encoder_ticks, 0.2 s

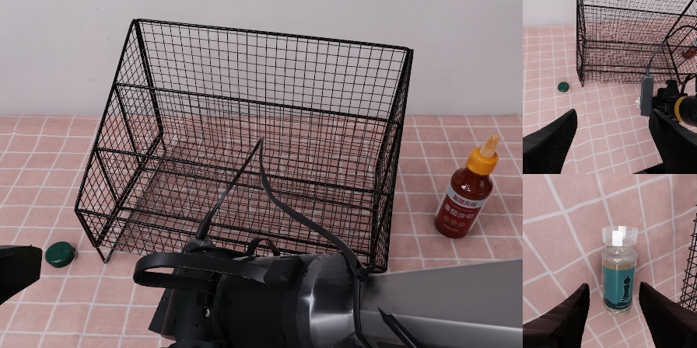R joints 65 115 -74 -21 56 8, 209 14 46, 25 -16 -96, 90 -32 29, 50. L joints -35 38 -45 9 57 -25, 179 203 273, 64 -26 -72, -26 -96 11, 74. Camera 26 12 510, 69 1 -73, 0 -100 -2
2784,3353,1205,1804,2688,2137,50,1644,2485,1531,2146,2692,1758,74

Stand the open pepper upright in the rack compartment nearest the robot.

2772,3365,1226,1784,2651,2153,50,1644,2485,1531,2146,2692,1758,75
